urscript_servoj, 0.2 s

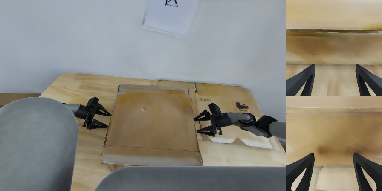R joints -25 61 -55 -77 32 -35 -58, 413 -191 70, 4 88 -47, 100 -5 -1, 60. L joints -4 52 -13 -81 20 -26 -85, 436 223 73, -6 -88 -47, -100 7 0, 60. Torso joints 661. Base. Camera 66 62 632, 69 -1 -72, 0 -100 1
servoj([-0.4293, 1.0587, -0.9569, -1.3459, 0.5570, -0.6055, -1.0071]) # right
rq_move(86) # right
servoj([-0.0619, 0.9005, -0.2268, -1.4208, 0.3562, -0.4540, -1.4750]) # left
rq_move(86) # left
set_torso([0.661])
set_base([0.000, 0.000, 0.0000])

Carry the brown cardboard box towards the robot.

servoj([-0.4178, 1.0587, -0.9455, -1.3353, 0.5799, -0.6283, -1.0257]) # right
rq_move(85) # right
servoj([-0.0636, 0.8603, -0.2181, -1.3673, 0.3624, -0.4799, -1.5064]) # left
set_base([0.000, 0.000, 0.0002])
